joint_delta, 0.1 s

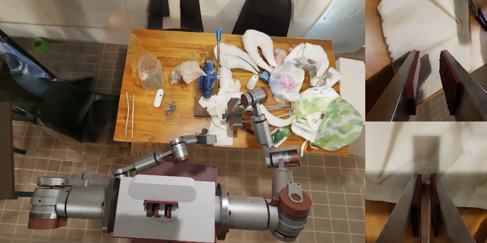R joints 139 -74 -115 -81 40 118 -68, 470 -281 38, -1 9 -100, 100 8 0, 7. L joints -93 -112 159 -86 7 63 -67, 369 -196 26, 29 -65 -70, -14 -75 65, 17. Camera 28 -49 1312, 31 2 -95, 6 -100 0

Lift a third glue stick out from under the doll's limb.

R501486499501496500514493 L500500500500500500500499
